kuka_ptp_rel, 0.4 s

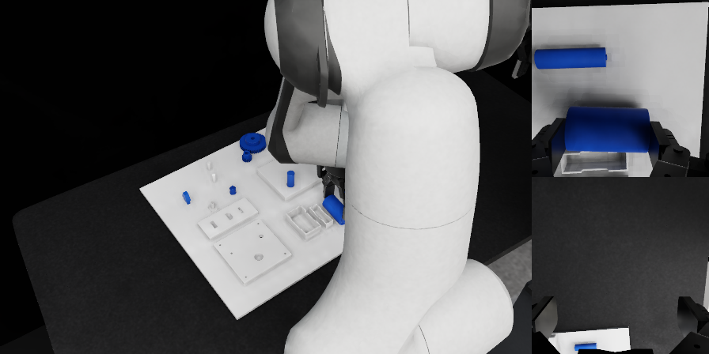R joints 0 -41 -1 -153 0 113 44, 331 -256 307, 0 1 -100, -100 0 0, 85. L joints -7 12 -20 -148 13 159 5, 379 30 45, 0 1 -100, -100 -1 0, 55. Camera -178 507 884, 60 -34 -73, -51 -86 -2

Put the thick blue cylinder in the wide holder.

L: PTP_REL {A1 3.35, A2 -5.92, A3 -1.52, A4 -2.06, A5 -6.50, A6 -3.33, A7 6.20}
L: GRIP(14.7)
